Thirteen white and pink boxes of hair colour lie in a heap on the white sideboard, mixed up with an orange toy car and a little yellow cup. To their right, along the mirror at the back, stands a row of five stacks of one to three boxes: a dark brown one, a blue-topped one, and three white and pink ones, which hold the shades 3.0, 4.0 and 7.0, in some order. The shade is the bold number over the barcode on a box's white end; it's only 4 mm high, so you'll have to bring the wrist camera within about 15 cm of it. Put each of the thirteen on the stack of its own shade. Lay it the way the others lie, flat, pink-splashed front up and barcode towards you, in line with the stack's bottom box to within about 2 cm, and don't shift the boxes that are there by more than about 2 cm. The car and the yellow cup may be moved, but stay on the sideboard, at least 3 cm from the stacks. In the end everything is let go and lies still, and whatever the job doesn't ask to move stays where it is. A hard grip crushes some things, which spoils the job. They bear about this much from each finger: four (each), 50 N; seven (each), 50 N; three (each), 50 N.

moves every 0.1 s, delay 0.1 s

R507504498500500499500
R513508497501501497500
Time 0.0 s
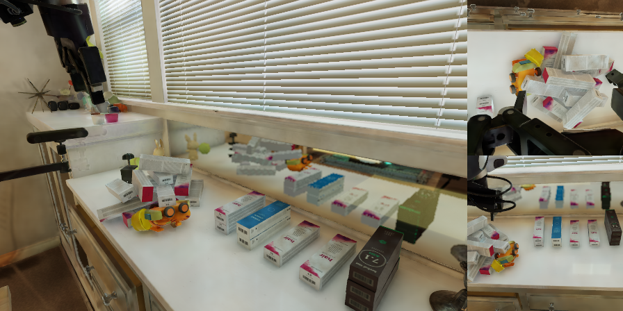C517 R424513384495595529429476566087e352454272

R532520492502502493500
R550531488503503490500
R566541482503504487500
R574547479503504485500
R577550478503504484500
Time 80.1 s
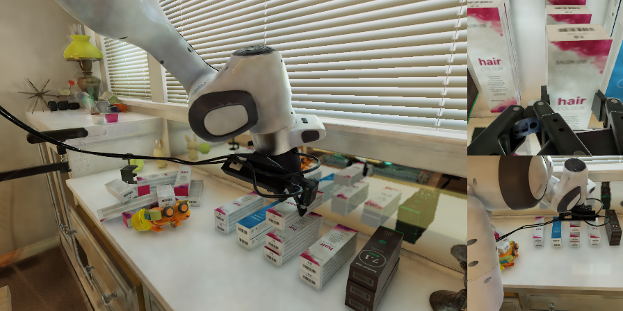C517 R529575383528593525432500574045e417458331

R499498500
R499498500
R498499499
R498499499
R498499499
R498499499
R498499499
R498499499
R498499499
R498499499
R498499499
R498499499
R499504500
R500509501500501501490
R500517502
R501524502499502501490
R502525502
R504524501
R505518501
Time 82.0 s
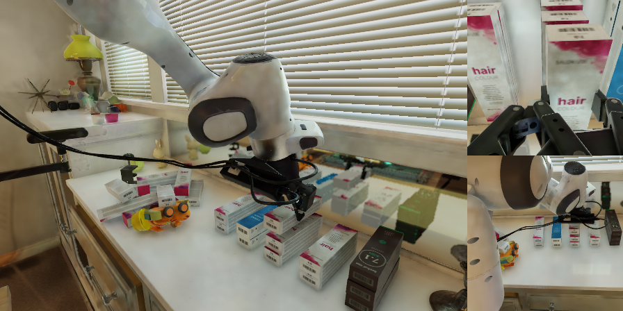C517 R528579383527593525433499575045e418459332

R506512501
R506508501
R506506502
R506505502500500499517
R506505502500500499517
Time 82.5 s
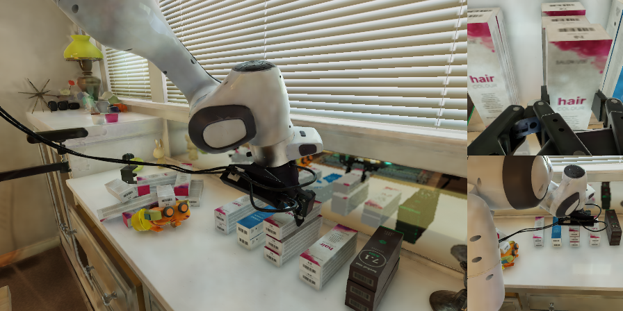C517 R528581383527593525434499575045e419460332

R505505502500500499517
R505505502500499500511
R502500501
R500494499
R495480495
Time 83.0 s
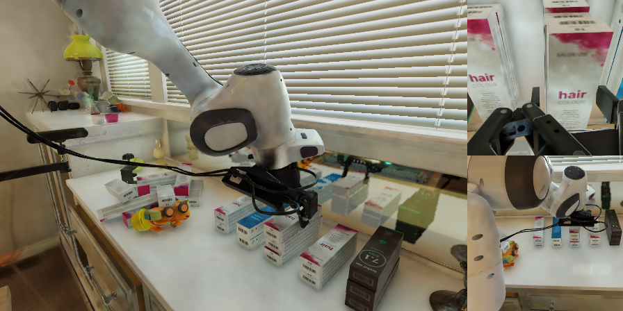C517 R530582383528593525434500575062e419460332

R489469492
R471463495501503503500
R453461497502506505500
R427469506505512510500
R409478512507516514500
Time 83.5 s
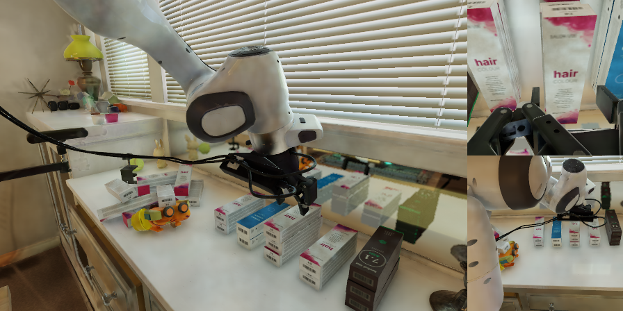C517 R525572385529592527437497578062e414456329

R400487515509521517500
R398491514510525520500
R401493512511528522512
R404493512511531523512
R406493513512532525510
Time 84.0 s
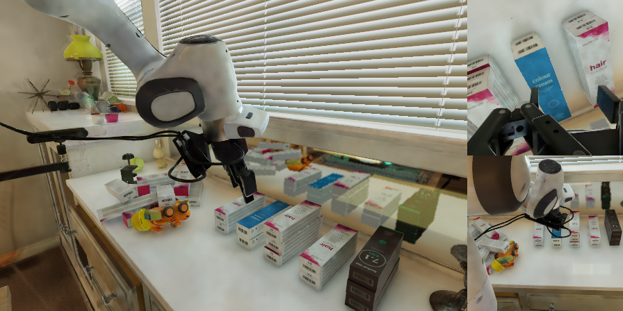C517 R495569395518593532466475591073e401449322

R406493514512533526500
R407493515511533527500
R408493515510533528500
R408493515509532529500
R409493515508532529500
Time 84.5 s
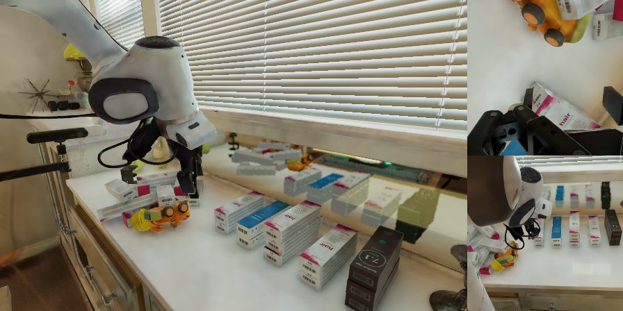C517 R467568405506591541515459590074e392445314

R408493515507531529500
R407493515506530529500
R407493516505527527500
R408493516504525525500
R418494513502520520500
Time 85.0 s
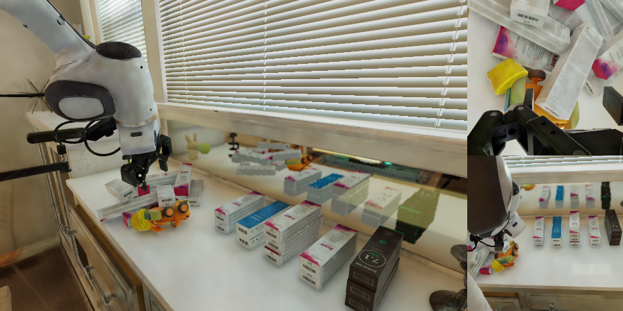C517 R439567414493587548554463575074e386444310

R428495510501516516500
R446496504500511511500
R461496499500508508500
R476497495500506505500
R486497492500504504500
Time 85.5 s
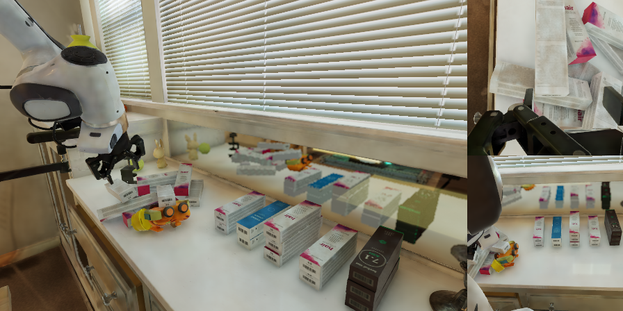C517 R418566421488585551570471565074e382443308

R490497491500503503500
R491497491500503503500
R491497491500503502500
R491497491500502502500
R492497492
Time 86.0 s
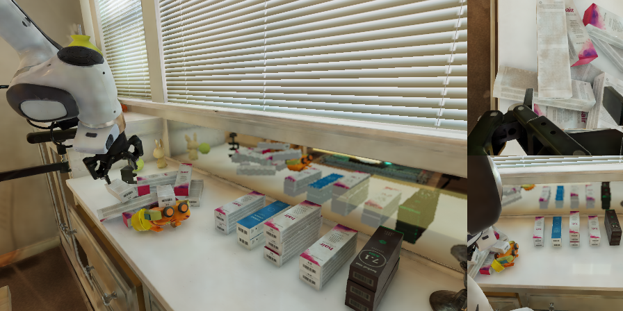C517 R417566420488585551572472564074e382443307

R494497494
R497498497
hold
hold
R502502501
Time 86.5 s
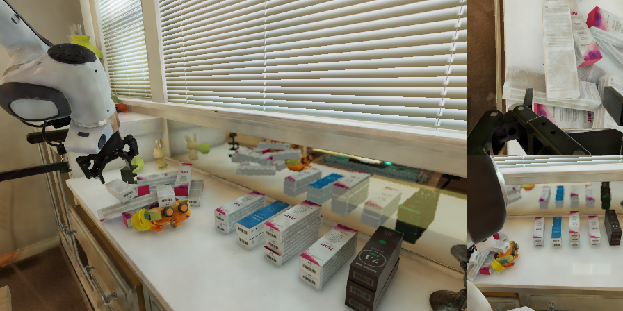C517 R415565419487585552573473563074e381443303

R502502501
R501502502
R501502502
R501502502
R501502502
R501502502
R501502502
R501502502
R501501502
R501500502
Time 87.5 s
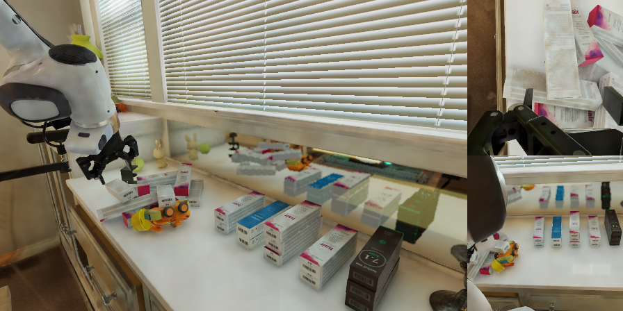C517 R415566419487585551573473563074e381443304

R501499502
hold
hold
hold
hold
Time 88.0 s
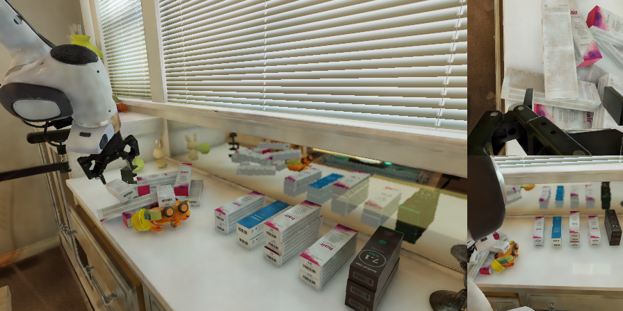C517 R415565419487585551572473563074e382443305

hold
R500506503
R499512507500500501500
R497527517499499502500
R495539526499499503500
R496543528
R497543528
R499535523
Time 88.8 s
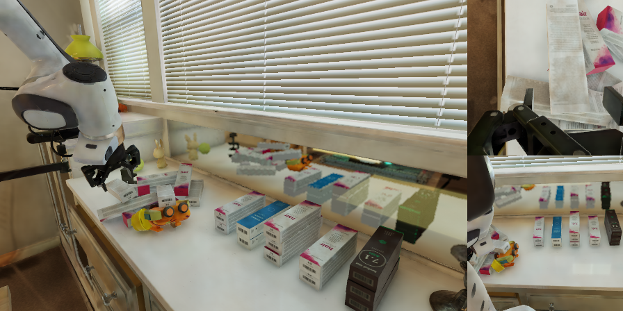C517 R413576425483585550572476565074e385445317

R500525518
R501513513
R501505508
R500500505
R500498503
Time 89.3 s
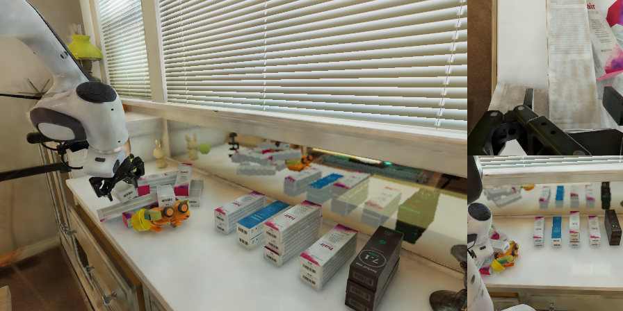C517 R413583429483586549572477565074e386447328

R499498502502500499460
R499498502502500499460
R499499501501500500460
R499499501501500500460
R499499500500500500460
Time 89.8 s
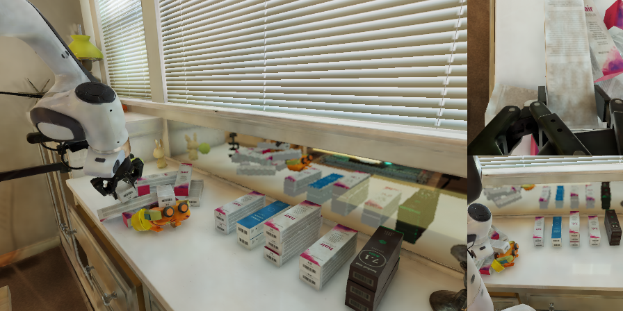C517 R413582429484585550572476565048e386447328

R500499500500500500460
R500499500500500500460
R500499500500500500460
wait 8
R500495499
R500490497
R502477493
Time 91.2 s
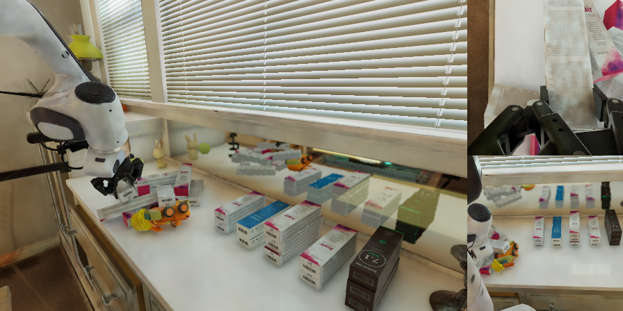C517 R413582430484585550572475565046e386447326

R503466489
R507458484498501499490
R508456478495502498490
R510457474492502497490
R510460471490502497490
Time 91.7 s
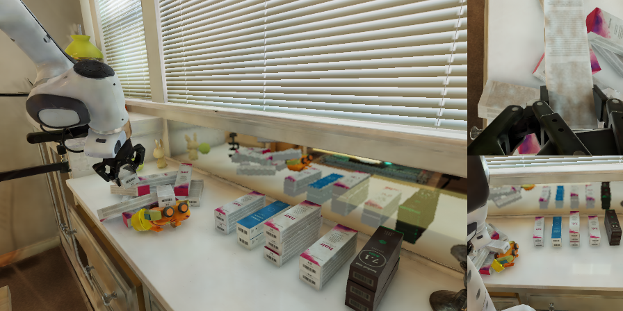C517 R417569429489588547571474566046e384445317

R512461469487502496490
R515462467485503494490
R521457465480504490490
R526452464475505487490
R534446463470506483490
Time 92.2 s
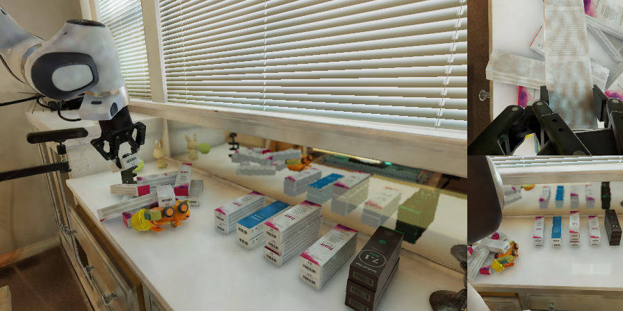C517 R423554421500596530569479569046e380443304

R541443463467507480490
R548448461465508478490
R554455460464508477490
R560474458463508477490
R564491458463508477490
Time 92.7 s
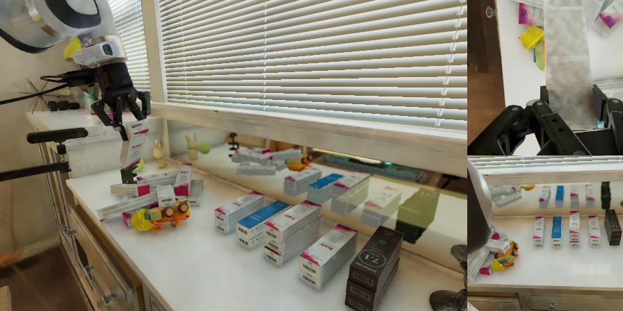C517 R439534406529595489568487572046e378443305

R565516459464508478490
R563534461465508478490
R559549464467507480490
R554557466470506481490
R543557473477505486490
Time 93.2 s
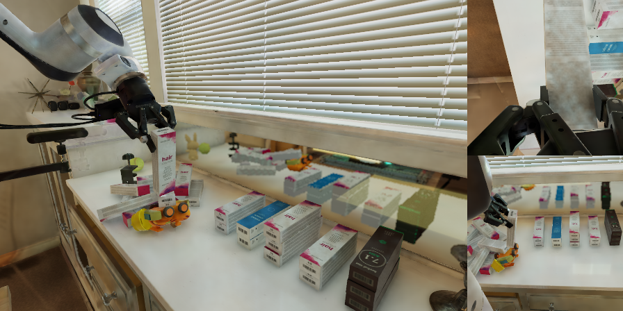C517 R459542392550574455571495570046e385445318

R534554479483504490490
R523540486489503495490
R516526490493503497490e523512520
R511511494496502498490e515507510
R509502495497502499490
